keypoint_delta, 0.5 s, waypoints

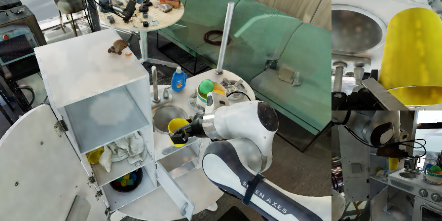R 42 637 477, -54 71 44, -66 -4 -75, 77. Camera 780, 0 75 66, 100 0 0

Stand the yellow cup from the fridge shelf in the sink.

R493555617473494474528502533
